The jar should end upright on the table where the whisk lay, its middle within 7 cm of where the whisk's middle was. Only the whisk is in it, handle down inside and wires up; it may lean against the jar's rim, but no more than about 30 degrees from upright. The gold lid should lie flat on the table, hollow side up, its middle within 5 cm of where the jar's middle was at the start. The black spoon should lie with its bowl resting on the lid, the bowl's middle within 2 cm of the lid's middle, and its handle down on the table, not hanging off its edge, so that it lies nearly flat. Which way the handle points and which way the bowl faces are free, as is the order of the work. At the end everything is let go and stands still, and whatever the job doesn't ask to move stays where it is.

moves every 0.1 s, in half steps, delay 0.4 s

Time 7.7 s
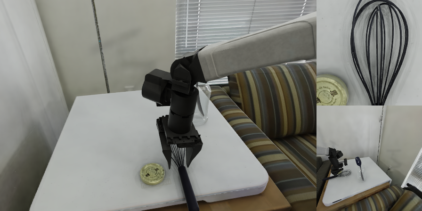C531 R512599342491599511598508517045

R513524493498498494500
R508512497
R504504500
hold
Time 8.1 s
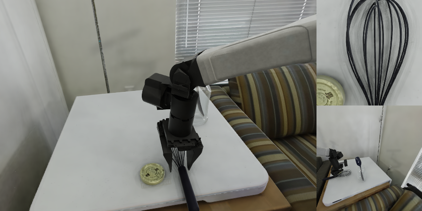C531 R513602341493599510598506517045

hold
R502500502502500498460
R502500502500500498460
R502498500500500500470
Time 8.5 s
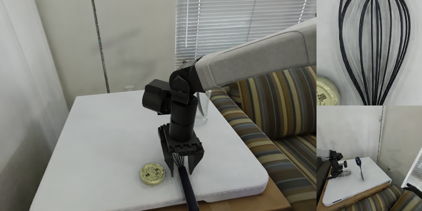C531 R514604340494599509598504517045

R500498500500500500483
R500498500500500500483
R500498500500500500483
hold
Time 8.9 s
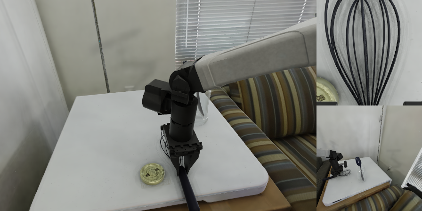C531 R514604340495599510598504517018

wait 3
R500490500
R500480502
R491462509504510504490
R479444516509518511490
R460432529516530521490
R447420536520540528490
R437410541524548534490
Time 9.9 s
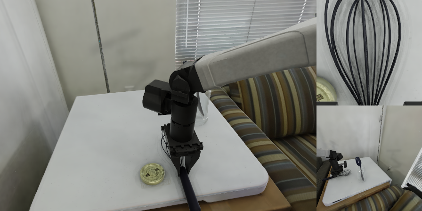C531 R515604339497600509599502517018

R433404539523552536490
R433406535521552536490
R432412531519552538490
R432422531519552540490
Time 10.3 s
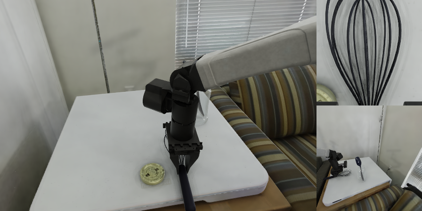C531 R513603342495599514600504505018

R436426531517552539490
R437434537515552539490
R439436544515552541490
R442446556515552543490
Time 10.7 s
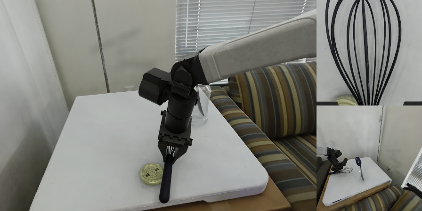C531 R504598346487596526597518483018

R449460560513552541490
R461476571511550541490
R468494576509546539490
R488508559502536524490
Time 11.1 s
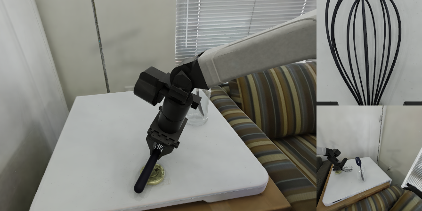C531 R496597351480590538586535463018

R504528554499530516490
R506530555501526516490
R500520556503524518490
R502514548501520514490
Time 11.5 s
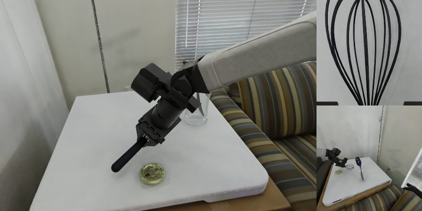C531 R487593359470582550568555451018

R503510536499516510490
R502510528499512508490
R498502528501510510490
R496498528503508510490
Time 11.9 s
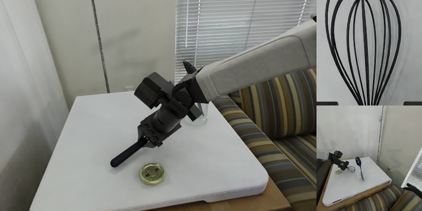C531 R487598365470579553559559445018

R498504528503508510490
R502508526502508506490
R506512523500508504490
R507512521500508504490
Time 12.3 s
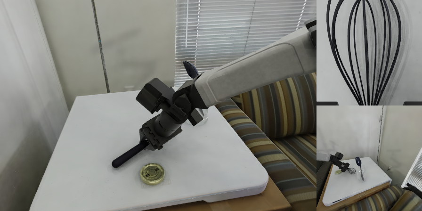C531 R487602367471579554556560442018

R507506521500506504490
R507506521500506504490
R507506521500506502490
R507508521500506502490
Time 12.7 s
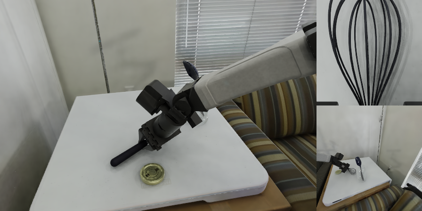C531 R486603367470578555554561442018

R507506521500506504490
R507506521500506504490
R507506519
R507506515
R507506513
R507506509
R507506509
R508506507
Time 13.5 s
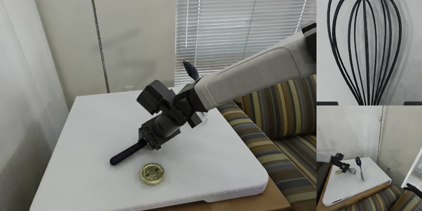C531 R486603368469577555552562442018

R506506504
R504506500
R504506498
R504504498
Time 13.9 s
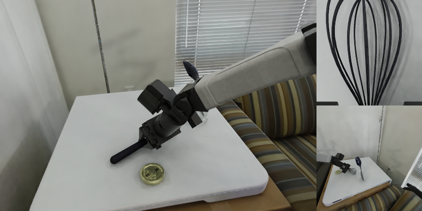C531 R486603369469577555551563441018

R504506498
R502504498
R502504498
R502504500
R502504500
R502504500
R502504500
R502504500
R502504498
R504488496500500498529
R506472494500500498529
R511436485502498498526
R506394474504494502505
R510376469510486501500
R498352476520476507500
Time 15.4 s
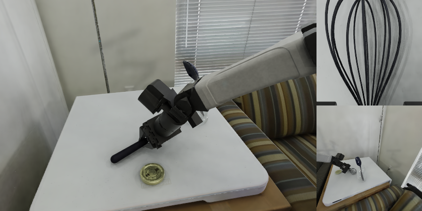C531 R487603370470578556550562440030

R479356482519478513500
R475352492529470516500
R480352497537464517500
R498356496541456511500
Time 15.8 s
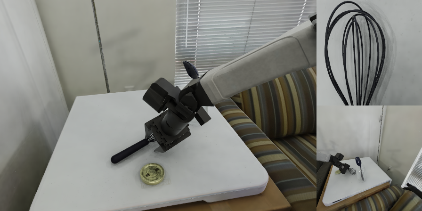C531 R493603369477580555554558438046

R508356499544454507500
R516352499544452505500
R520352495544448505500
R527350490544446505500
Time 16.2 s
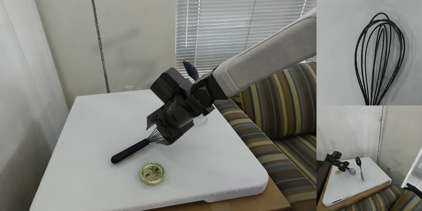C531 R495594369469572561560565453046

R533350486546444505500
R543350487546442505500
R551352488546440503500
R551360486544444505500
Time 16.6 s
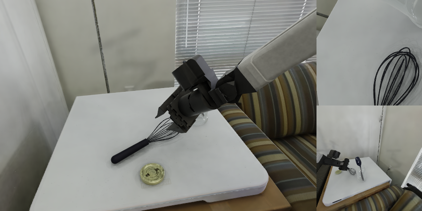C531 R502586373461562568566570474046

R547368485542446505500
R538378479540448507500
R538384481540448507500
R539388483542448507500
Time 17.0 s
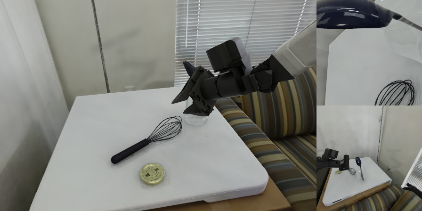C531 R516574377448549570571571503046

R535392483539450509500
R535396487543448509500
R537398491546444507500
R521406482540450507500
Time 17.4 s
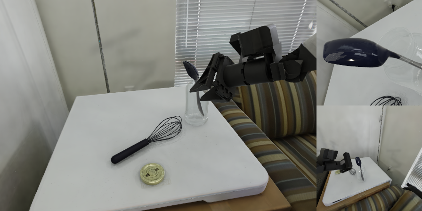C531 R529567381438542567571567523046

R519408485544448507500
R519410489550444508500
R517416493556438506500
R520430501556438504500
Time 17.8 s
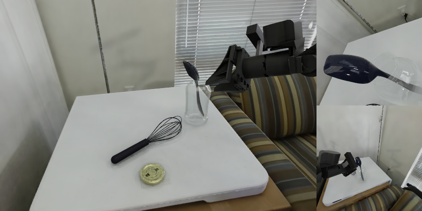C531 R540563387429535562566562541046

R508444505556436502500
R496450506558436502500
R489448507560436504500
R489446509562436505500
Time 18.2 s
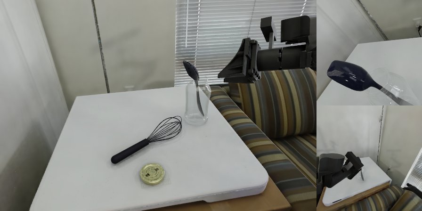C531 R549559392420525554558554561046

R487454511562436503500
R485462509560440502500
R482460497550450504500
R479462490544456505500
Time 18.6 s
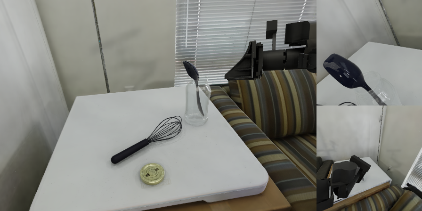C531 R554562398410518539543541581046

R479460490540460505500
R480460495538464505500
R482458495536468505500
R482456495534470506500
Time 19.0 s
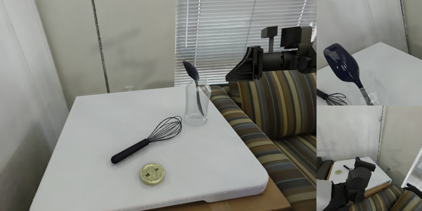C531 R555565403404513524527525593046

R480450493532474506500
R480452493530474506500
R480452495530474506500
R480454497529474508500
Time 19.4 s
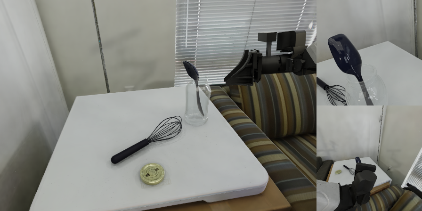C531 R556568404402512516518517597046

R482450495525478508500
R481446491521480508500
R481442489520482507500
R479440490520484507500
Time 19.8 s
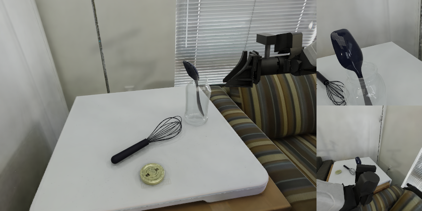C531 R556570405401512511512512599046

R481442489520484507500
R481442491520484507500
R481446491518486505500
R486454493514490505500
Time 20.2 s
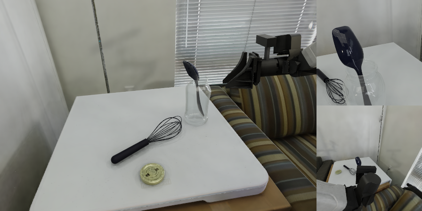C531 R556571406401511509510509599046

R490462495510494503500
R492466495508496503500
R492470497506498500500
R492474499
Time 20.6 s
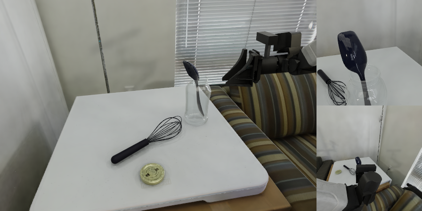C531 R555569406400509505505505600046

R494486500
hold
R502506500
R502508500
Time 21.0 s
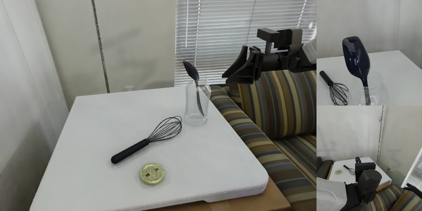C531 R555566405400508503503502600046

R502506502
R502506502
R502506502
R502504502
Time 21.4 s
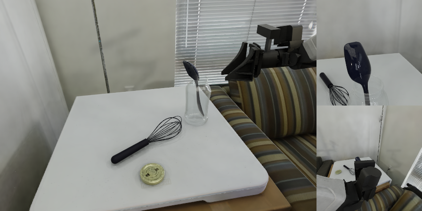C531 R554564405400507502502500600046

R502504502
R502504502
R502504502
R502504502
R502504502
R492506501500502500529
R482508503500502500529
R456512503500502502515
R430516501
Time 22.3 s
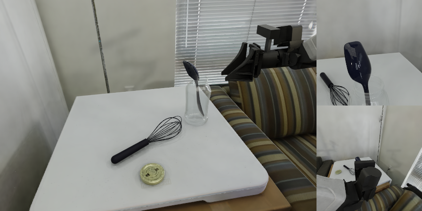C531 R554564405400508502502501600046

R420526498494500500500
R428546497488500497500
R450554500486502497500
R464554503486504497500
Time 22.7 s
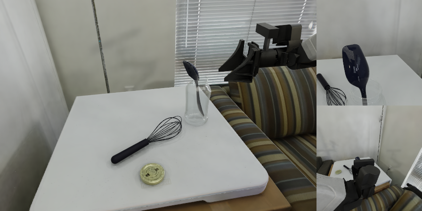C531 R551562406400506503503496600075

R470548504488504497500
R470542502488504497500
R478540498490502499500
R480542499490502499500
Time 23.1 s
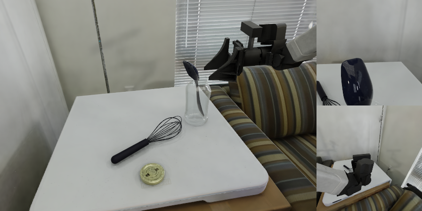C531 R539561405400506501501495600074

R482546499488500497500
R480546499488500497500
R478544496488500497500
R480544495488500497500
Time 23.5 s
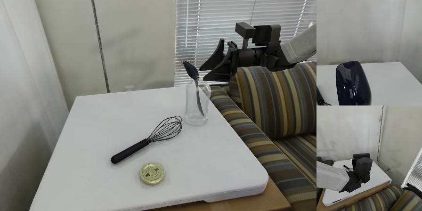C531 R536562406400506502502495600074

R482544495488500497500
R486546497488500497500
R490546497488500497500
R492546495488500497500
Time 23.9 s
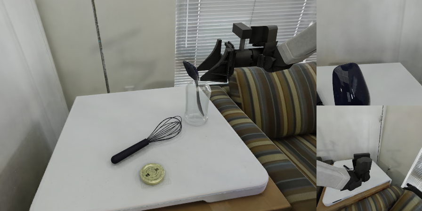C531 R533562406400505502502495600074

R494546496488500497500
R494546496490500497500
R494546496490500497500
R494540494490500497500
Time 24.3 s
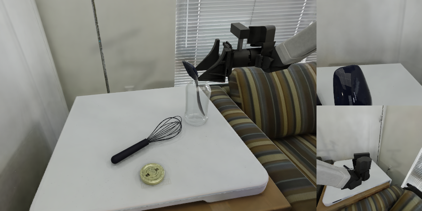C531 R532562406400505502502495600074

R496522496494500498500
hold
R502494502
R502496502
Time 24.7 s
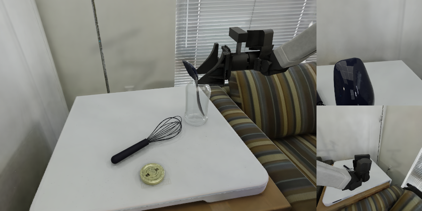C531 R532566406400506502502499600074

R502494502
R502494502
R502494502
R502494502
R502494502
R500494502
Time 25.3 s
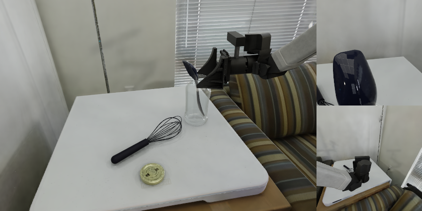C531 R531568405400507502502501600074

R502494502
R502494500
R502496500
R502496500
R502496500
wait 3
R500496500502500500460
R500496500502500500460
R500496500502500500460
R500496500502500500460
R500496500502500500460
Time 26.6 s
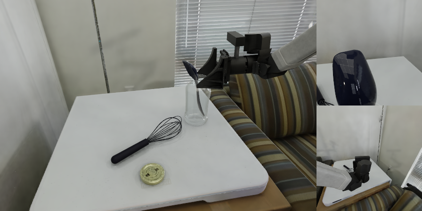C531 R531568405400507502502501600067

R500498500500500500460
hold
hold
hold
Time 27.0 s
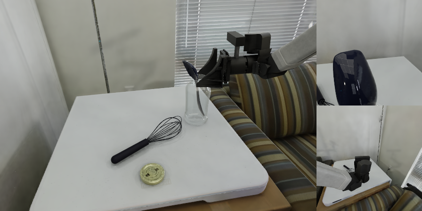C531 R531568405400507502502501600057

hold
R500486500
R500476500
R500450498
R500424496
R502396476
R501370458508500507490
R495358427511502509490
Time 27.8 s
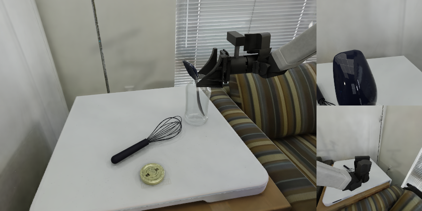C531 R531568405400508502502501600057

R485364405511504509490
R474398394508506507490
R469432397502508506490
R472458412500512504490
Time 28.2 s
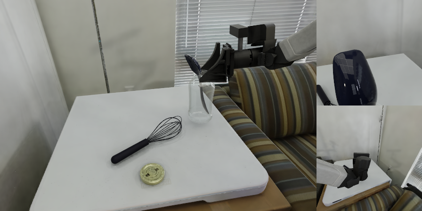C531 R533561402401511505505504600057

R480480422496516504490
R481484426498520504490
R479482428500522506490
R479484426501522508490
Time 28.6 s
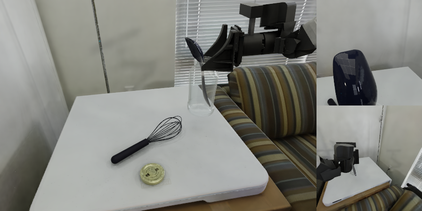C531 R530548385401509507507499600057

R479488426501524508490
R485494431499524508490
R489502433499524508490
R495506435499526508490
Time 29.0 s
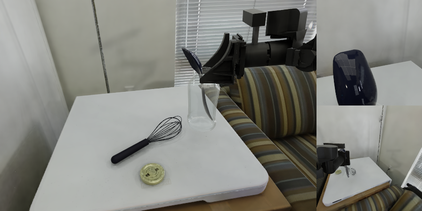C531 R527551372402511515516500599057

R496504440499526508490
R498510450499522508490
R501510464499520510490
R502506478499518510490
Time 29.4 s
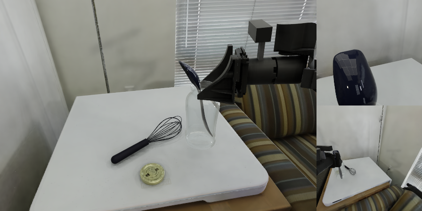C531 R525554359403511522523499597057

R501516490497512508490
R498528496498508506490
R498536498496504504490
R498538494492502499490
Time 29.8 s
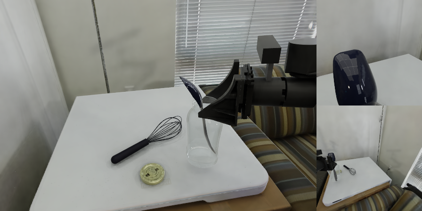C531 R524559348406510532532498595057

R499534490492500499490
R495524492
R495524492
R495528490
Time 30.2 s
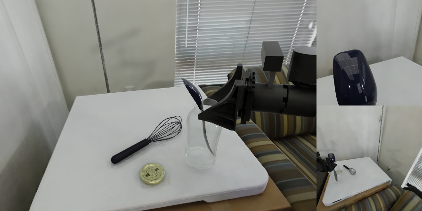C531 R525560348407506536536497593057

R495528490
R495526490
R495520490
R495514488
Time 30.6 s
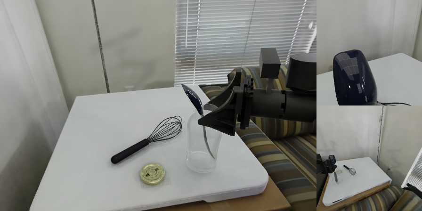C531 R525564348407508537537497593057

R495510490
R495508490
R495508490
R495508490
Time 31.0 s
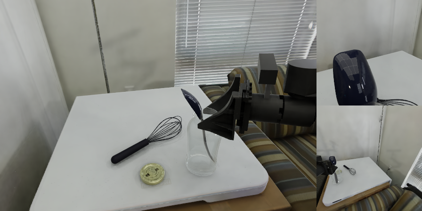C531 R525567348408508537537497593057

R497510490
R499508492
R500504496
hold
hold
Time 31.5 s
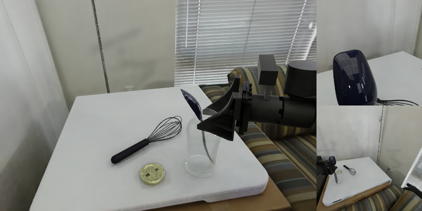C531 R524567348407508537537499593057

hold
hold
R500500500502500500519
R500500500502500500519
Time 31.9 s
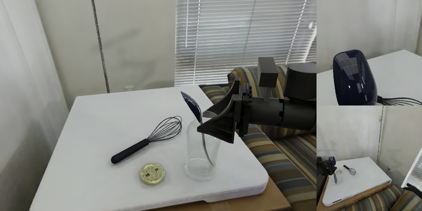C531 R524568347407508536536500593057

R500500500500500500518
R502512498
R502512500
R502508500
